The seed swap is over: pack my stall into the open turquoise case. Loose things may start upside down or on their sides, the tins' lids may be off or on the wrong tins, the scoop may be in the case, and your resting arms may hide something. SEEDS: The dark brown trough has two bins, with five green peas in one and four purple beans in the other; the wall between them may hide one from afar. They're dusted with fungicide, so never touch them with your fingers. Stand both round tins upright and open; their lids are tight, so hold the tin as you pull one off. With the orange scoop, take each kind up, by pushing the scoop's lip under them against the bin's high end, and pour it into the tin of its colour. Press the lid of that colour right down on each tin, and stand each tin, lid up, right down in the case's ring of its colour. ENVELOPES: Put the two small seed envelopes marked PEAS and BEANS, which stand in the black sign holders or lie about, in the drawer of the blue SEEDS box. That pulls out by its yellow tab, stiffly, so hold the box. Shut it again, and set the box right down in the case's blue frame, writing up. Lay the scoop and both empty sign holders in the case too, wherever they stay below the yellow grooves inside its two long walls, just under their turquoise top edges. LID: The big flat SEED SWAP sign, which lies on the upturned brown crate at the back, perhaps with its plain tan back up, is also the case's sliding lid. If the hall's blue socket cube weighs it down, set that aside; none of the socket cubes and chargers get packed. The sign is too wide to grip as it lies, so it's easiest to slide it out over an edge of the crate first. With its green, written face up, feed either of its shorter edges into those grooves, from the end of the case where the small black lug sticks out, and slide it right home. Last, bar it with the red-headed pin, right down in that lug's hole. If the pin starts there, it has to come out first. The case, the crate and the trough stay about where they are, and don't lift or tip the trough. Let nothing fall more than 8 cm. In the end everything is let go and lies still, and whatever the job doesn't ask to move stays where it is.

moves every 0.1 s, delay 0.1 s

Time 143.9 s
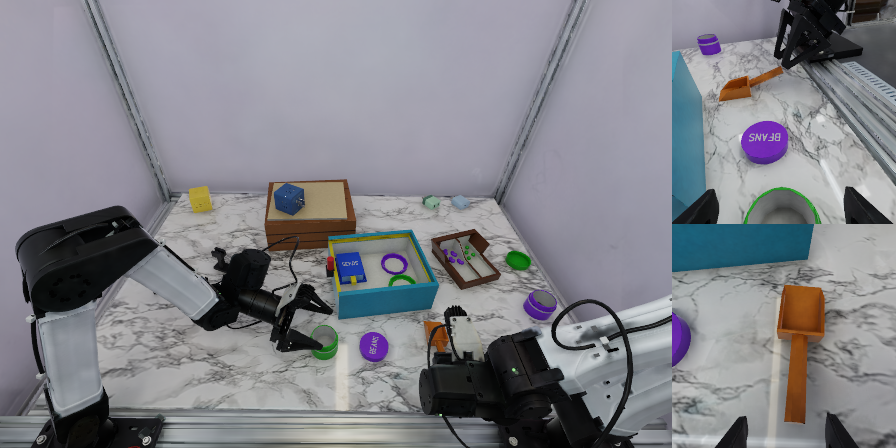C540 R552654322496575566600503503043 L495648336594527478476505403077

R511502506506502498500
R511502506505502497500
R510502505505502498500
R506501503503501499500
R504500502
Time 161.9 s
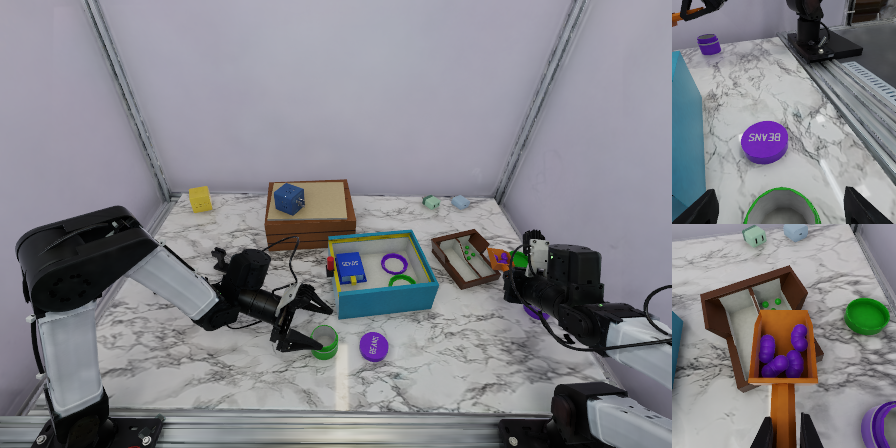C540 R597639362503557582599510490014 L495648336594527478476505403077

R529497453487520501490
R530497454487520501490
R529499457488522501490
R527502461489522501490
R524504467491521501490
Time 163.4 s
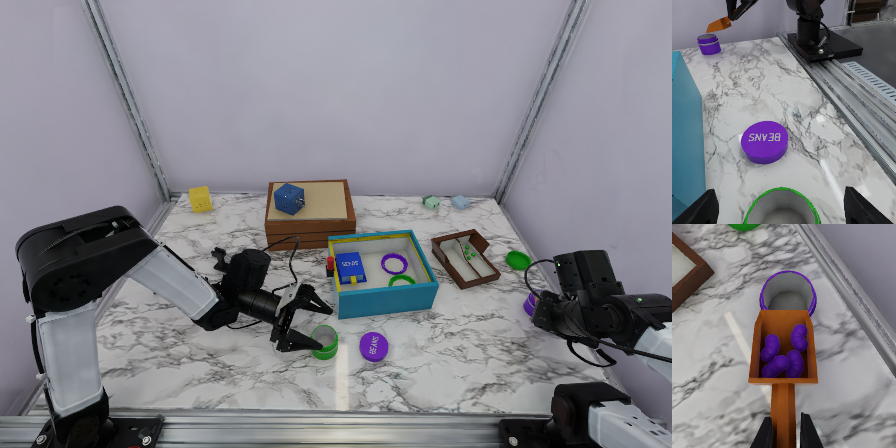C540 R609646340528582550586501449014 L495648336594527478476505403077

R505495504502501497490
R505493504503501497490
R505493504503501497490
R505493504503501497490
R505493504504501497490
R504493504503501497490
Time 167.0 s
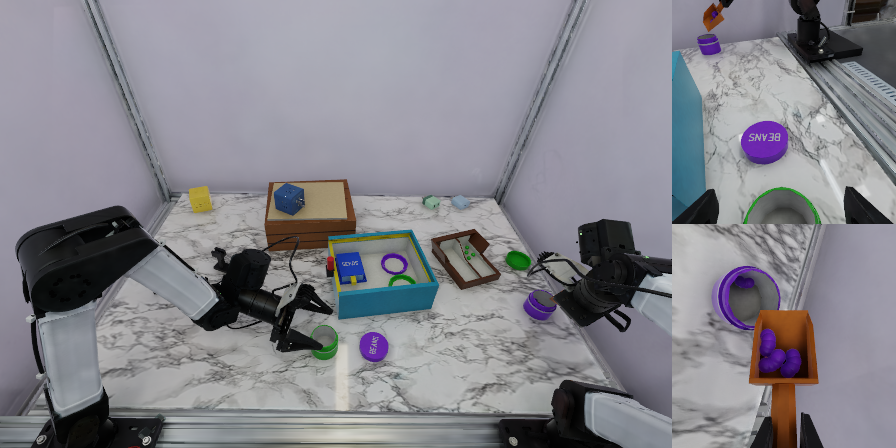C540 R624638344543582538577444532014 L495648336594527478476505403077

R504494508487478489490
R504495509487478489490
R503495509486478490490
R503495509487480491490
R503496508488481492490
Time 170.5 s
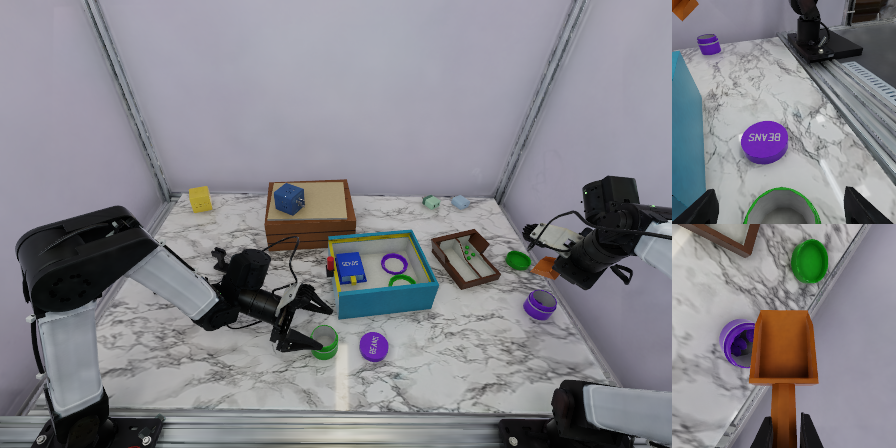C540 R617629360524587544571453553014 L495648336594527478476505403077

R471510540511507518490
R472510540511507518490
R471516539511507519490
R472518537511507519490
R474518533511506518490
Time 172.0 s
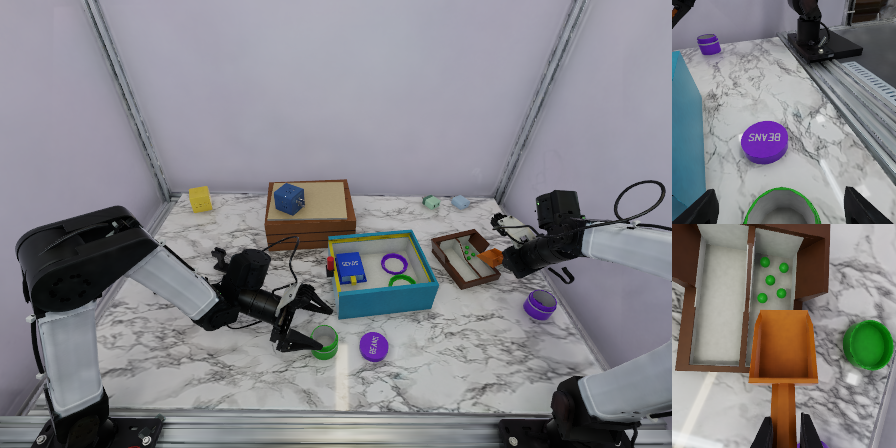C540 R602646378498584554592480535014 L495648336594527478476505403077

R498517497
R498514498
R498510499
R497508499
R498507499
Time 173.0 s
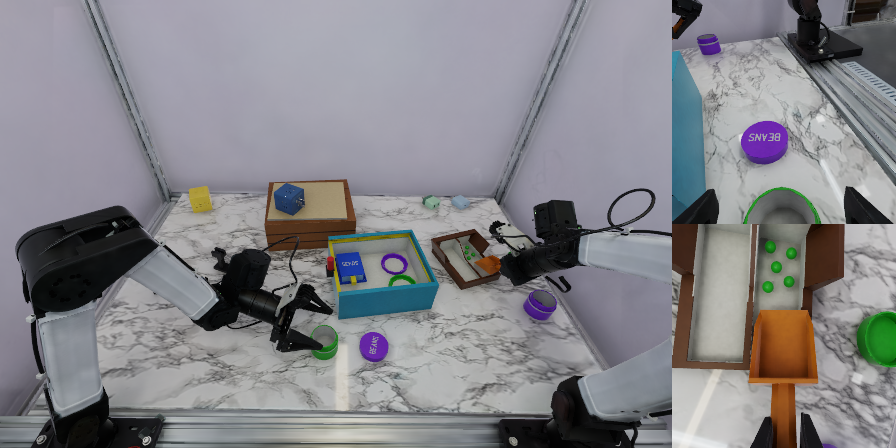C540 R602650377496584554592482534014 L495648336594527478476505403077

hold
hold
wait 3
R499503498498499500490
R498505498497499500490
R497507498496499500490
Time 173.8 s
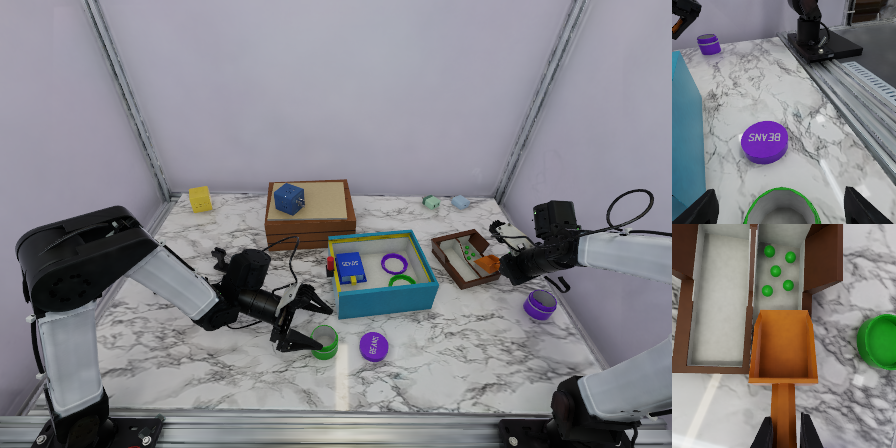C540 R601651377496584554592483534014 L495648336594527478476505403077

R498506498497499500490
R496504498497499500490
R494502498498498500490
R495501498
R495501498
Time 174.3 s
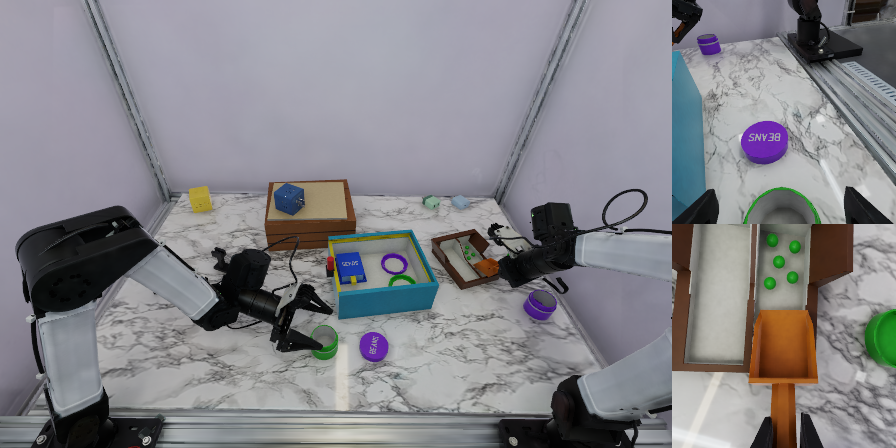C540 R601652377496585552593484534014 L495648336594527478476505403077

R496503499
R497506499497499500490
R497505499497499500490
R497503500497499500490
R497503498497499501490
R497503498496500503490
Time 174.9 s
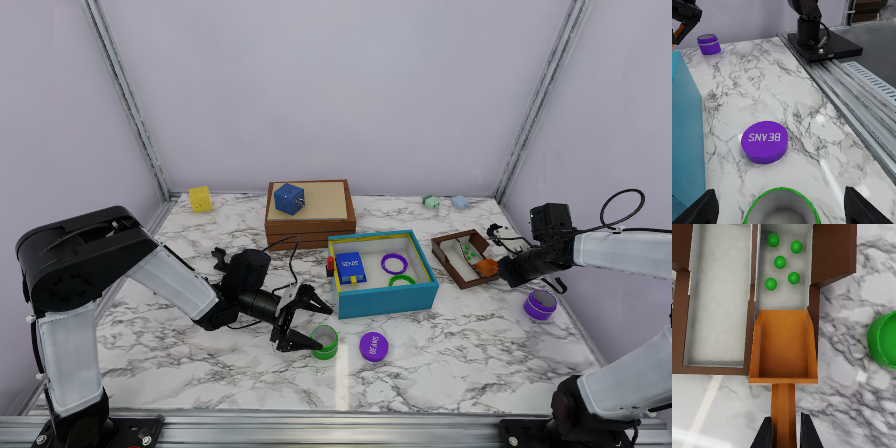C540 R601653378495585552593484535014 L495648336594527478476505403077

R497504499495501506490
R498503499495502509490
R499501500495502510490
R500500500494502510490
R500500500494502508490
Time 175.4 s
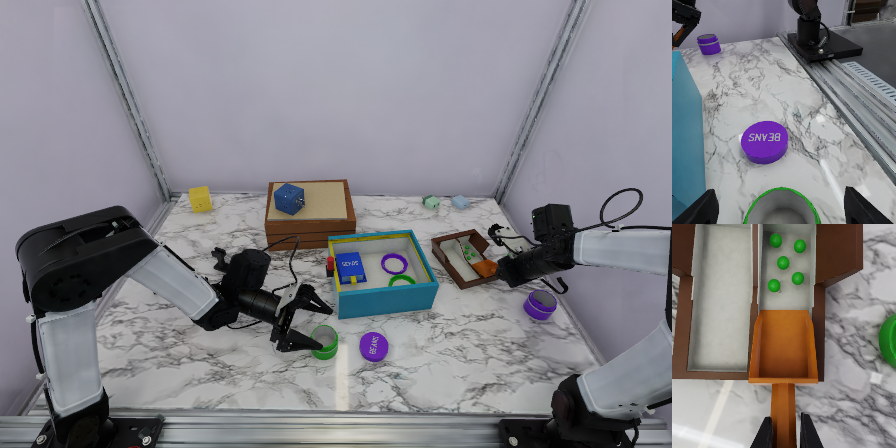C540 R601654378489586550594493533014 L495648336594527478476505403077

R501500499495502506490
R500499498496501504490
R500499497496501502490
R500498497496500501490
R500498497496500500490
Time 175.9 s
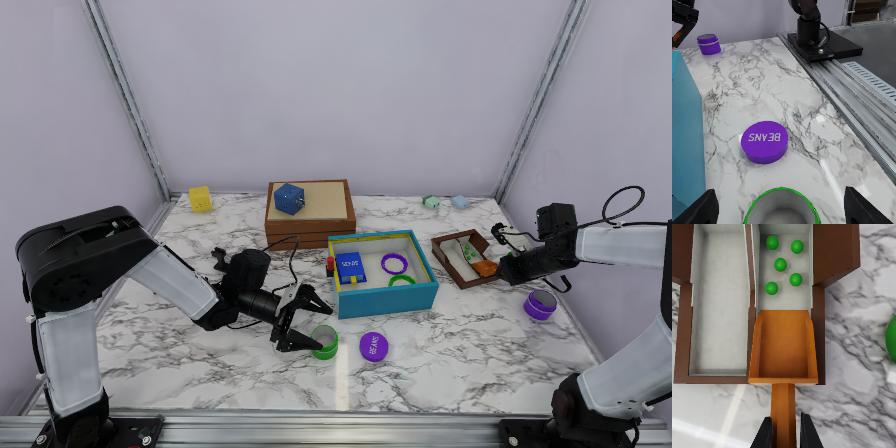C540 R601655379485586549595498531014 L495648336594527478476505403077

R500498497496500500490
R500499497497500500490
R500499498
hold
hold
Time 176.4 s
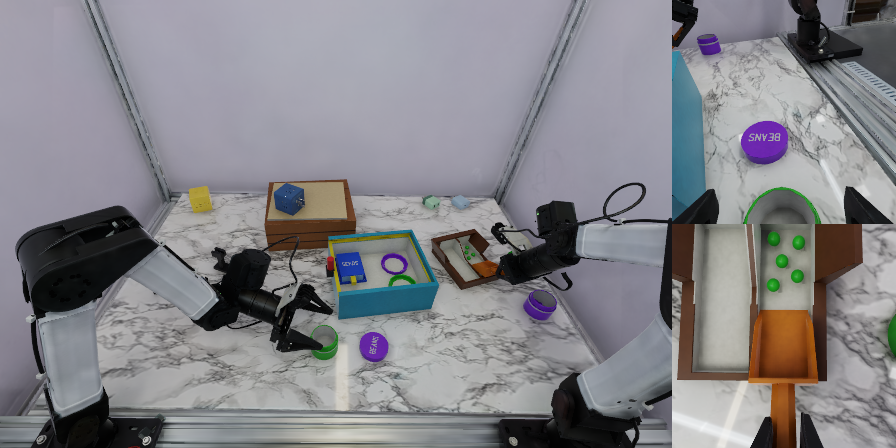C540 R601654378485587547595500531014 L495648336594527478476505403077

hold
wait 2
R499500508505500501490
R496499516511500503490
R494501521512500503490
R492503524513499504490
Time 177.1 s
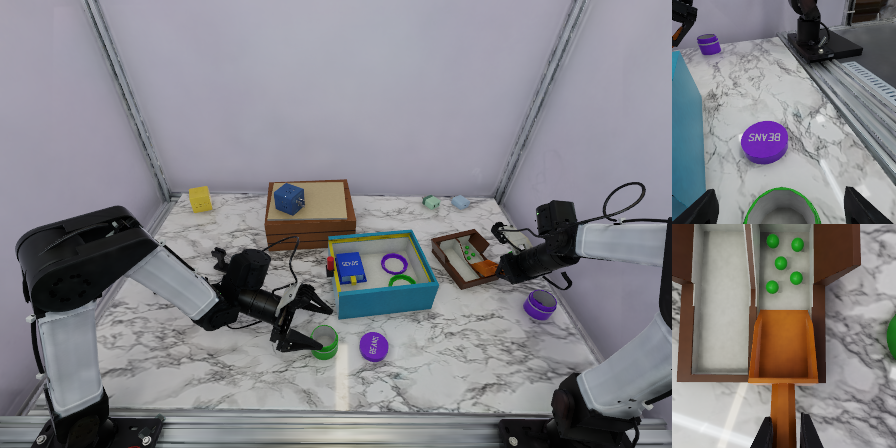C540 R601654380485586549595500530014 L495648336594527478476505403077

R491503524513499504490
R491502525514499503490
R491503524513500503490
R491503524513500502490
R491502523511500502490
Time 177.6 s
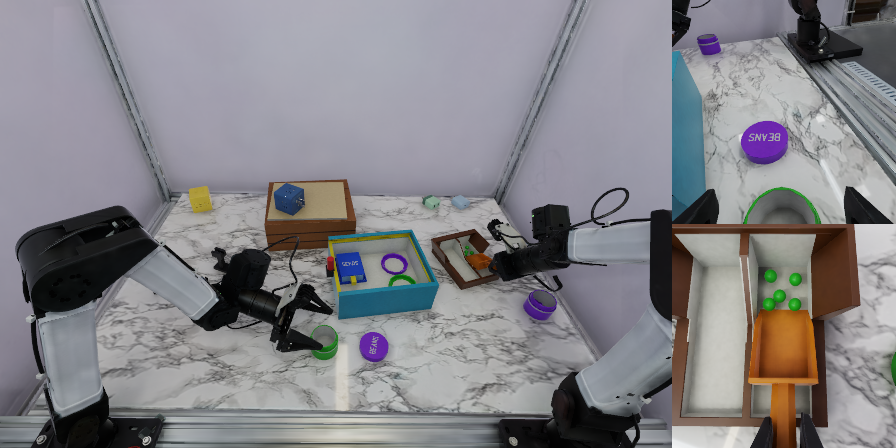C540 R599657387481580557595501531014 L495648336594527478476505403077

R492501520509500501490
R493500517507500501490
R493499515505500500490
R493498515504500500490
R493498515503500500490
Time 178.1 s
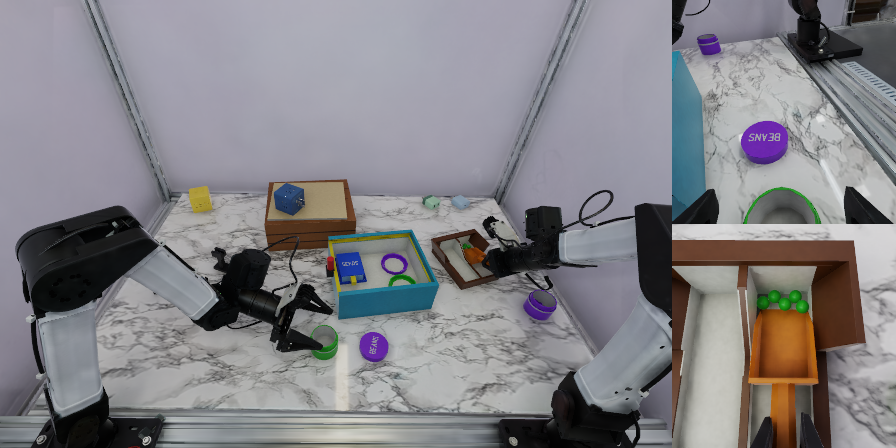C540 R597658391480577561595501531014 L495648336594527478476505403077

R494498514503499500490
R495498511
R495498508
R496497506
R496497505
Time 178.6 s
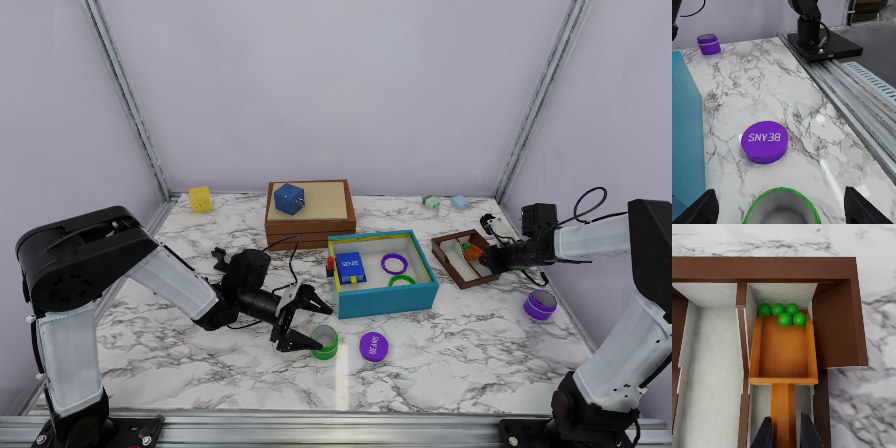C540 R597658394480577561595501531014 L495648336594527478476505403077

R496498505
R496498505
R496498505
R497497504
R498497504
R498497504
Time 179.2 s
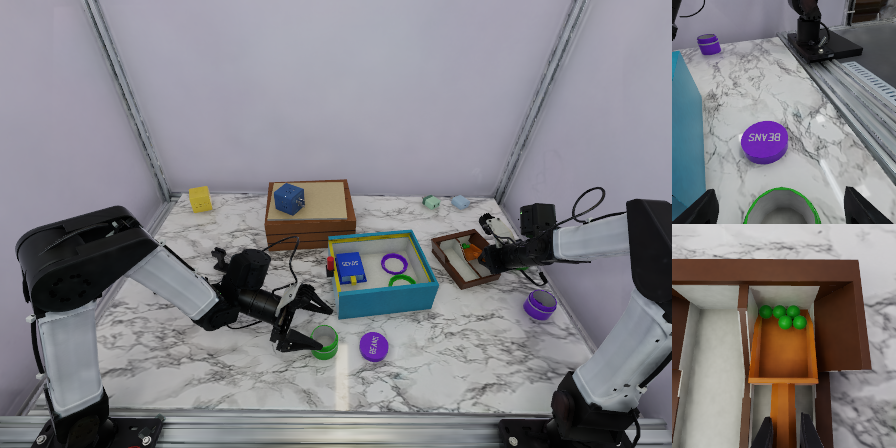C540 R596658394480577561595501531014 L495648336594527478476505403077

R498498504
R498497504
R498497504
R498497504
R498498504
R498497504
R498497504
R498497504
R500493505505500500490 L494492501497493503500
R501489506509500500490 L487484501494486507500
R502487508513500501490 L474477501492481509500
R502484509518500502490 L465473503492479509500
R502482510519500502490 L466482505493481508500
R502479511522499503490 L462494505491481509500
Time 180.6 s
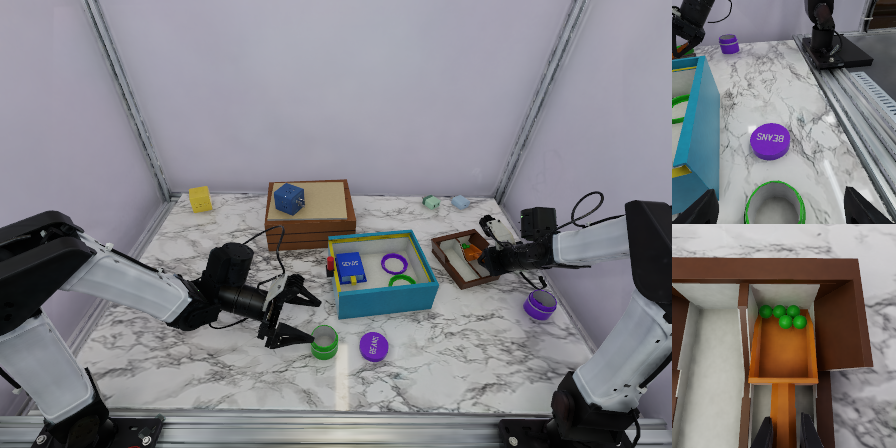C540 R596659394479573565595500531014 L488637335595529491490502401077

R503475511524499504490 L457500508490480510500
R503473512525499504490 L458501506490482510500
R502471512526498505490 L463489507495483506500
R501470512528498505490 L467482508498483503500
R501471512527498505490 L471486508499485502500
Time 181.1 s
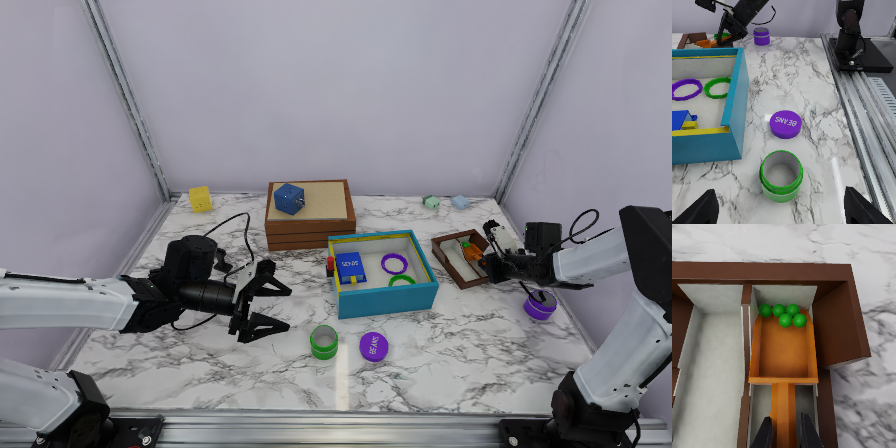C540 R596660393477561576595499530014 L475628336594532510510500401077

R501472511528498505490 L479495507497488502500
R502471509529498506490 L487506506496492503500
R502471508529498506490 L492514504494494504500
R500470507529498506490 L493513504495495504500
R500471506526498505490 L494510504496496503500
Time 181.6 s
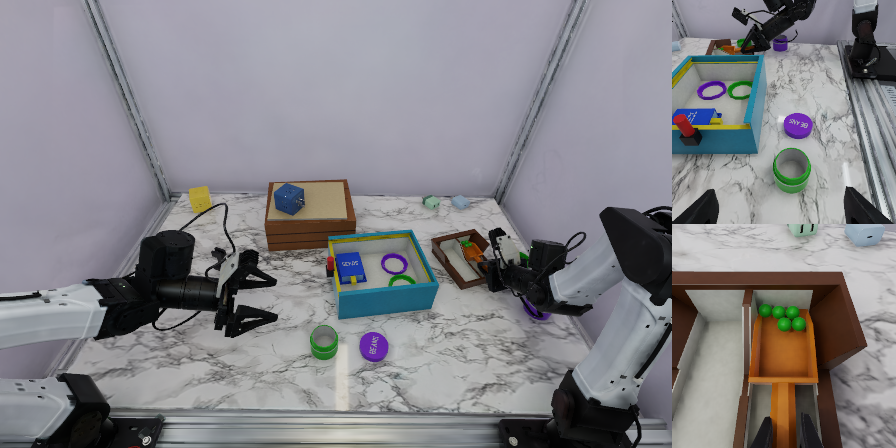C540 R597661393474547584596500529014 L472626337593533515516500401077

R500472505524498504490 L495509504497496502500
R501476504519498503490 L496507503497497502500
R501480502516499502490 L497505502498498501500
R499489499509499502490 L499501502
R498497497504498502490
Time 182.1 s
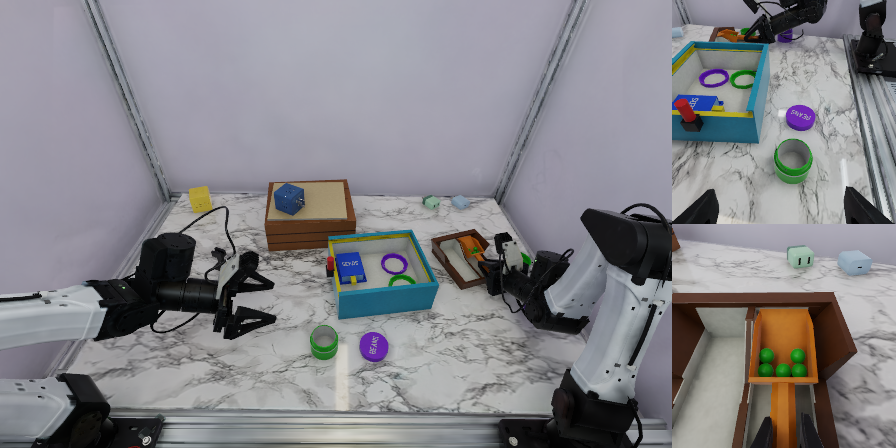C540 R597660393472533590596501530014 L470629338592535517519498402077

R496491488498495502490
R494483480493492502490
R485474473492489501490
R477466469494486500490
R470472466495484498490
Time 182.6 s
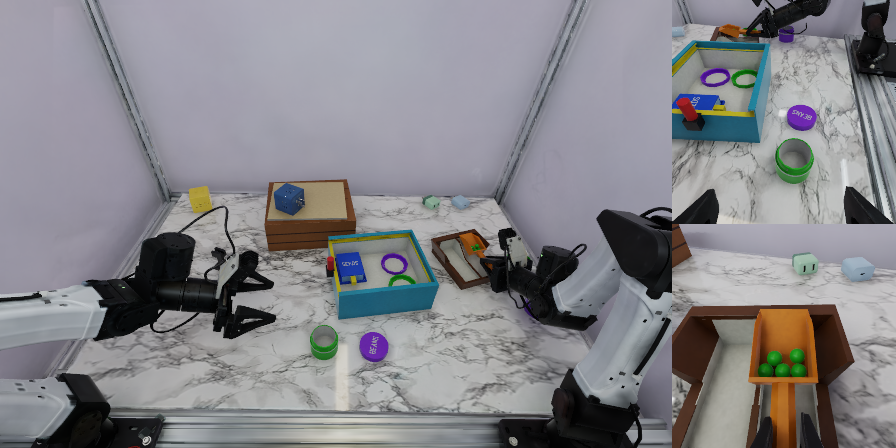C540 R594649390466534588593503536014 L470629338592535517519497402077

R465484462493485498490
R462491460493486497490
R464492461494488497490
R465492463496490497490
R466493463496491497490
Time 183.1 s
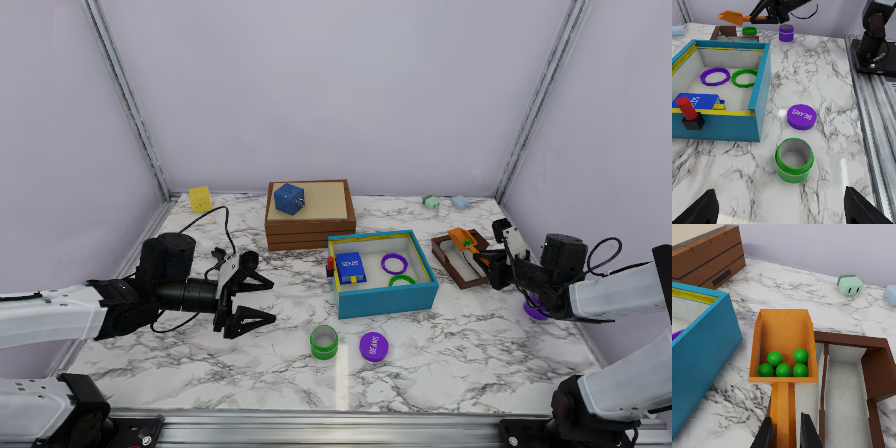C540 R581640381454537581587502548014 L470629338592535517519497402077

R470497465496493496490
R472498465496495496490
R473499466496496496490
R475502467496497497490
R475502468496498497490
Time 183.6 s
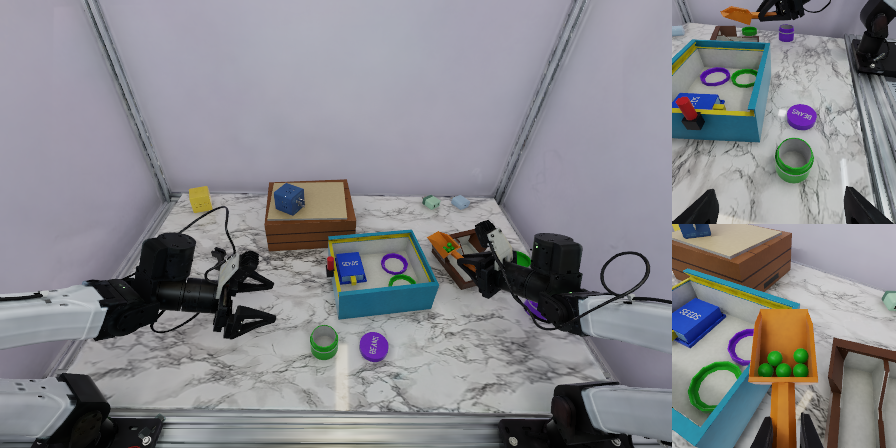C540 R567634370446538575581499559014 L470629338592535517519497402077

R476502470496499497490
R477502471496499497490
R477501472497500498490
R477500474498500498490
R477498476499500499490
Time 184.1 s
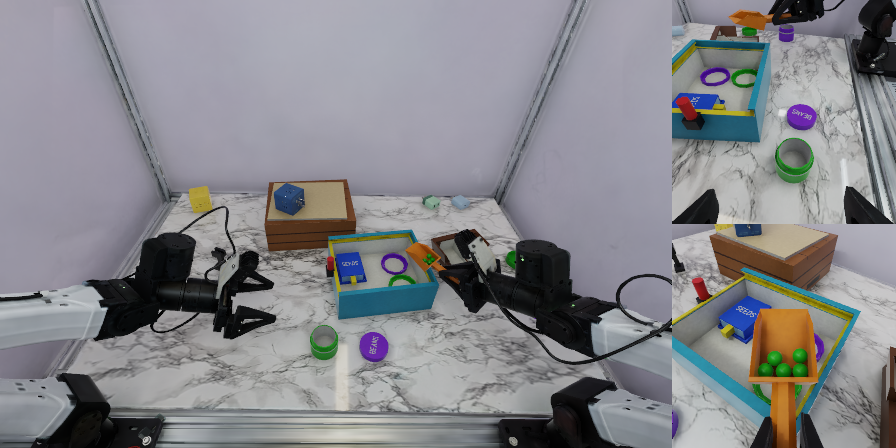C540 R551632356439542568574498567014 L470629338592535517519497402077

R476495478499500499490
R476492480500501500490
R475488481501501501490
R473483482503501502490
R472481483503501503490
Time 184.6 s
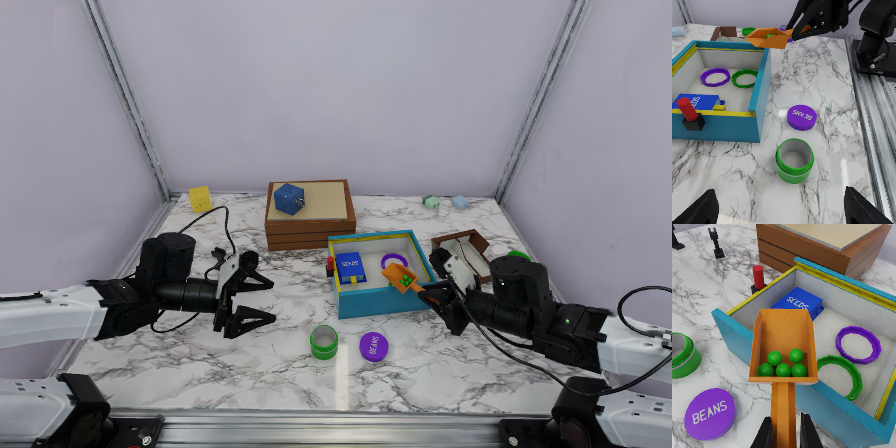C540 R539633345435545561568498573014 L470629338592535517519498402077

R471483484502500503490
R470486484501500503490
R470486483501499503490
R468486482501499503490
R478484491502501505490
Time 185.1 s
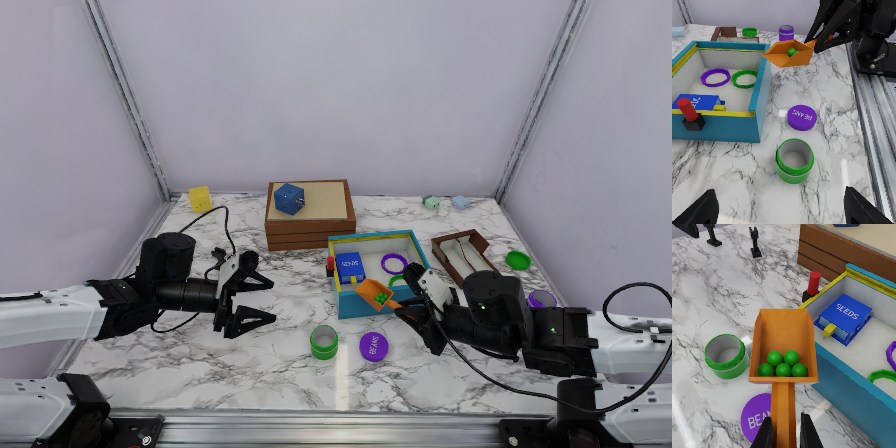C540 R526632334431548554561498580014 L470629338592535517519498402077

R478485491502500505490
R475486490502499505490
R466485483502496506490
R472482488502497507490
R472484489502497507490
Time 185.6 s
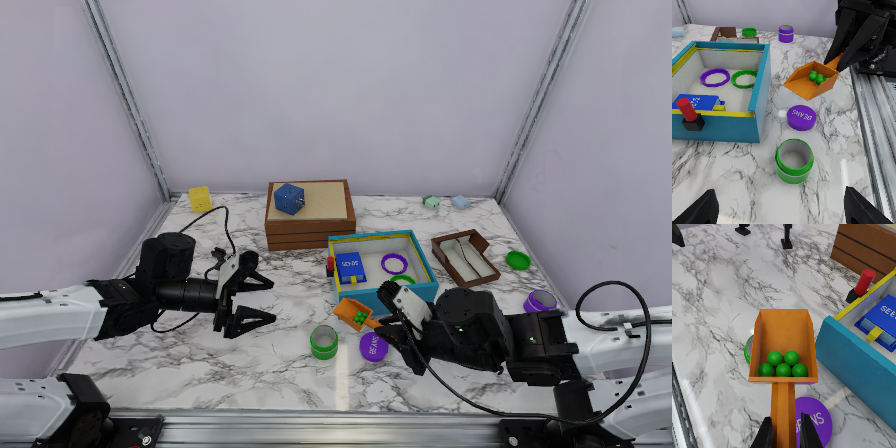C540 R515635325428551547553498585014 L470629338592535517519497402077

R471486489502496507490
R464490483501493506490
R472489488501495507490
R478492493500495507490
R482495497500495507490
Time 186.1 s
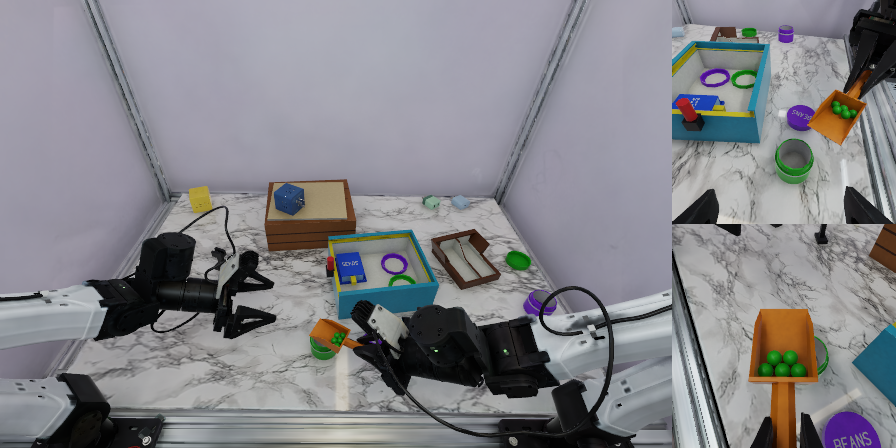C540 R508638320426553541547498588014 L470629338592535517519497402077

R482499496500493506490
R484501496500493505490
R486498497500493505490
R489493499501495505490
R493493502502497504490
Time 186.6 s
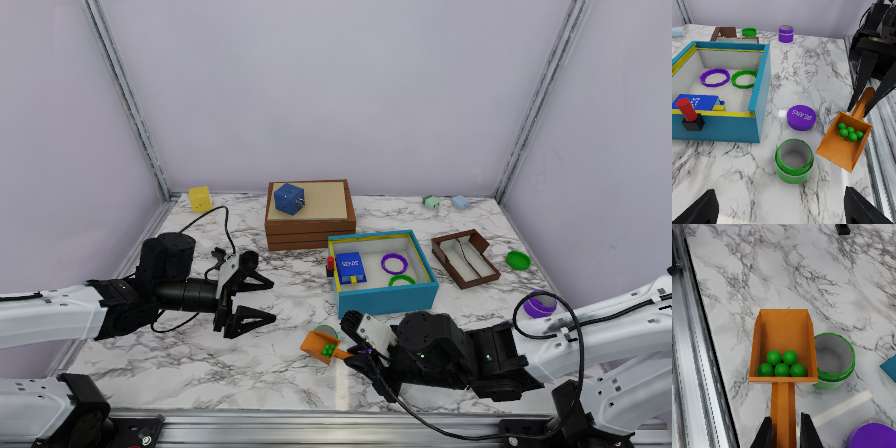C540 R504643317424555534541501591014 L470629338592535517519497402077

R495494504503498503490
R496495505503499503490
R496497505503499502490
R497498506503499502490
R497496506503500502490
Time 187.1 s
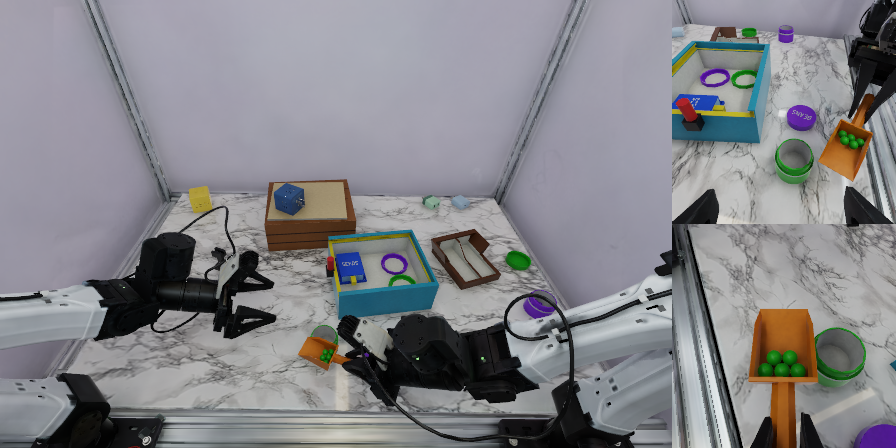C540 R504646317425557533541501591014 L470629338592535517519497402077

R497493506503500503490
R497491506503500504490
R497490506503500504490
R497490506503500504490
R497490506503500504490
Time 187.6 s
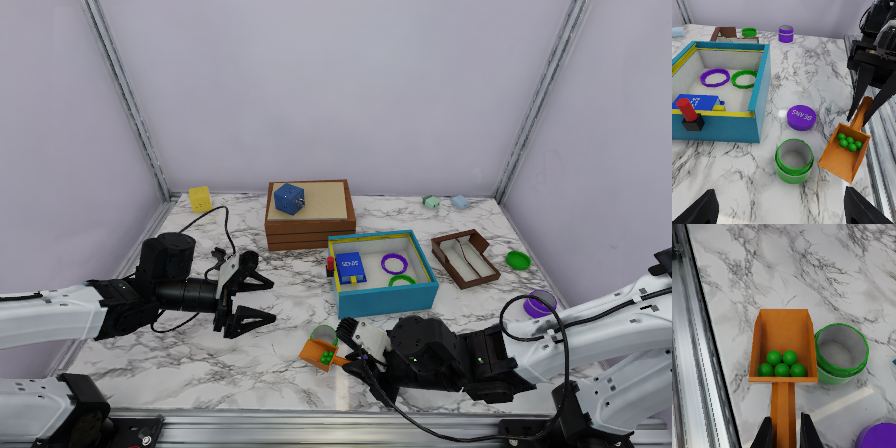C540 R504646317425558533540501591014 L470629338592535517519497402077

R497490505503500504490
R498492504502499503490
R499495503
R500497501
R500498499
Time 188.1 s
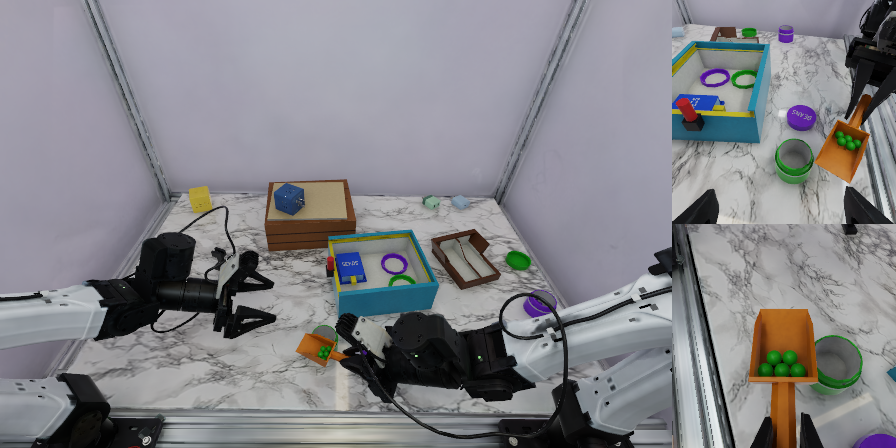C540 R503644318423555534540500592014 L470629338592535517519497402077

R501499498
hold
hold
hold
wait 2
R501502500
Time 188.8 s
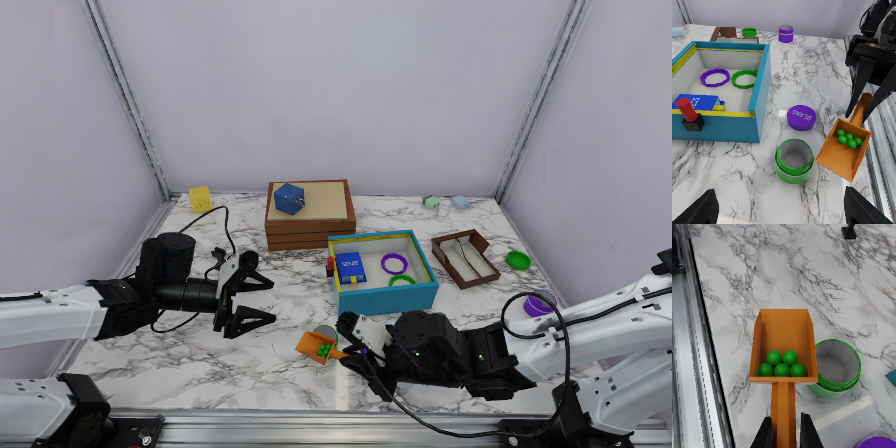C540 R502643318423554534540500592014 L470629338592535517519497402077

R502503500
R501503500
R501503500496503500490
R501503500492506502490
R501503500482512506490
R501503500473518510490
R501503500462525515490
R501503500455530518490
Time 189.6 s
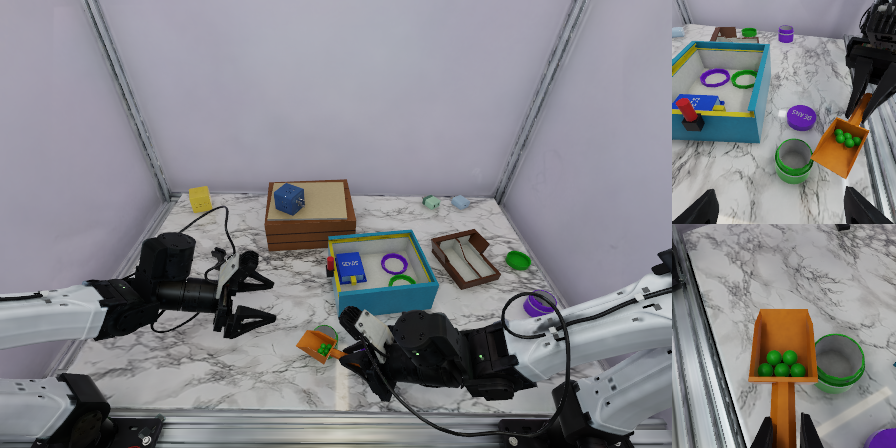C540 R502643318423554533550519585013 L470629338592535517519497402077

R501503500450533520490
R501503500447535522490
R501503500450533520490
R501503500453531519490
R501503500462525515490
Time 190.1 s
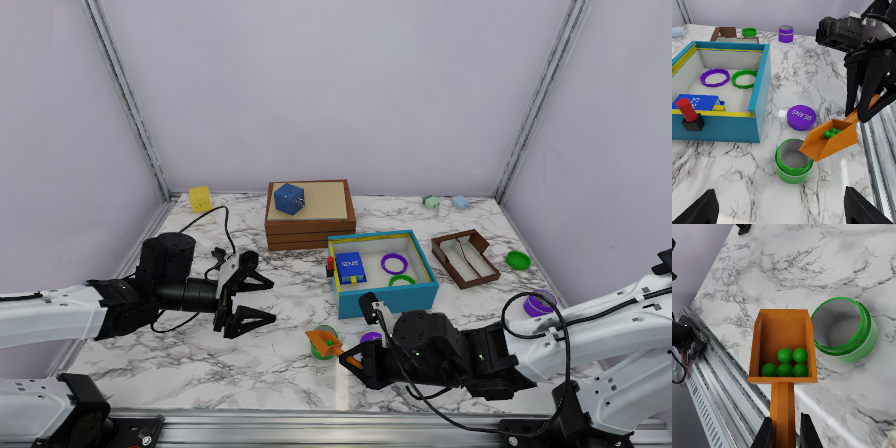C540 R502643318423554533563570533013 L470629338592535517519497402077

R501503500471519512490
R501503500481513507490
R501503500488508504490
R501503501493505502490
R501503501496503501490
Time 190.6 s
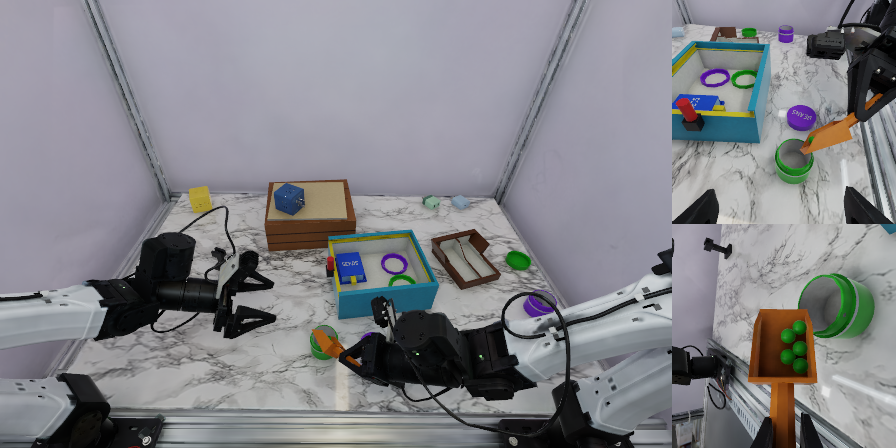C540 R502643318423554533560579510014 L470629338592535517519497402077

R501503501497502500490
R501503500
R501503500
R501502500
R501502500
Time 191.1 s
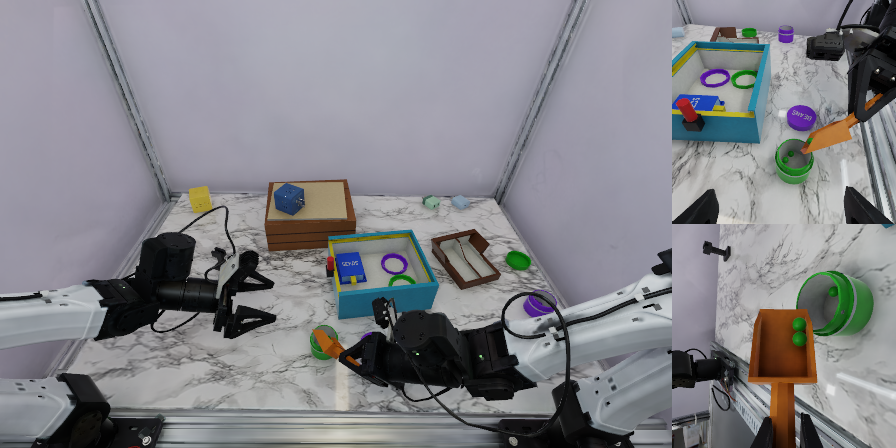C540 R502643318423554533559580508014 L470629338592535517519498402077

R501502500
R501502500
R501502500
R501502500
R501502500
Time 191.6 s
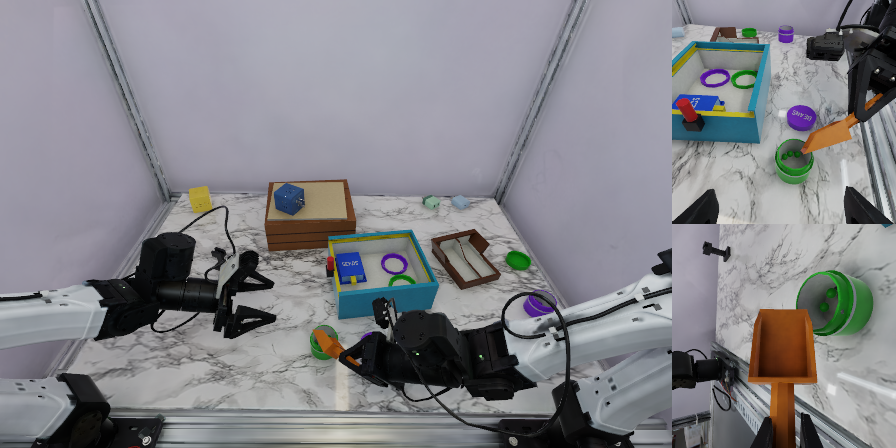C540 R502643318423554533559580508014 L470629338592535517519498402077

R501502500
R501502501
hold
hold
hold
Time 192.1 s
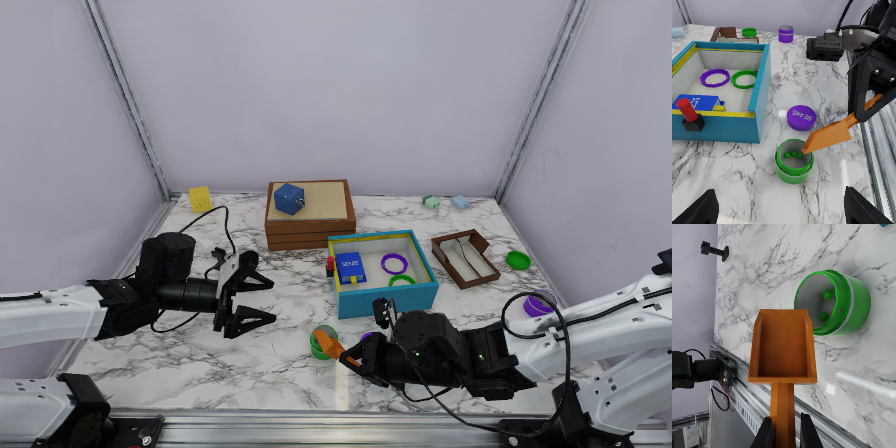C540 R503644318423555533560580507014 L470629338592535517519498402077

hold
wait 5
R505499499501500498490
R510497498501500497490
R517487504503500489490
R521475511506501482490
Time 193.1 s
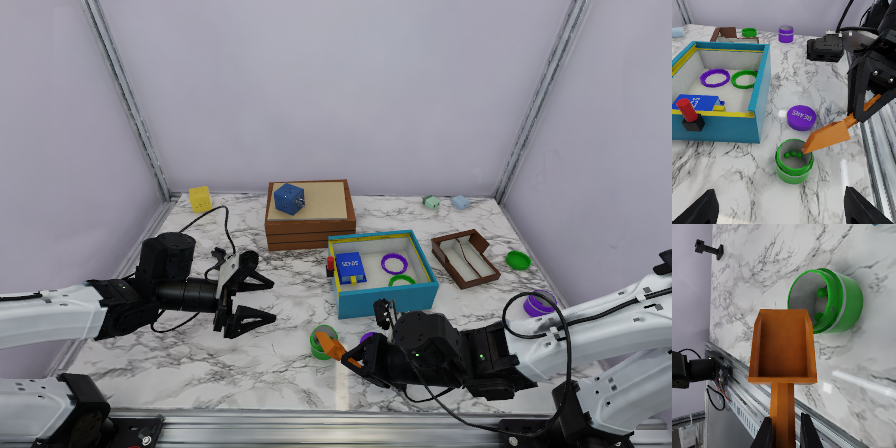C540 R506644318426559532565576507014 L470629338592535517519498402077

R520459530510501479490
R517446546513501479490
R520458552513501480490
R523474547511500480490
R521486539509498481490
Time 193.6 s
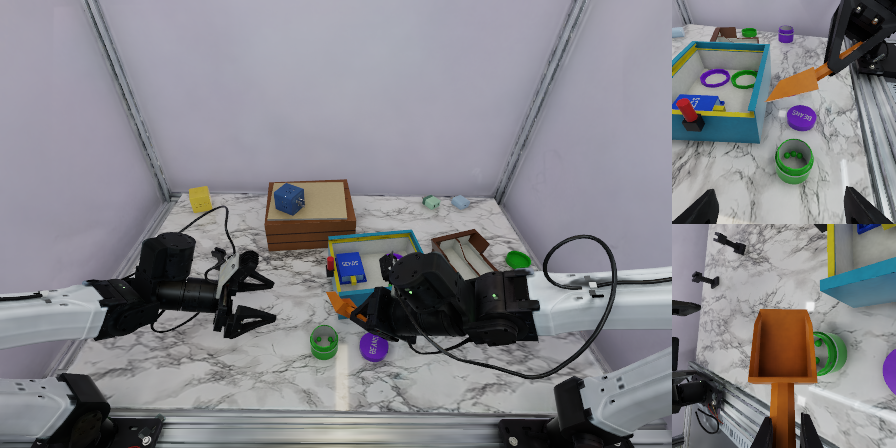C540 R510627334438566543576564511014 L470629338592535517519498402077

R514492527507496485490
R510492529506496487490
R509491533507497488490
R510488541507499489490
R507488535507499491490
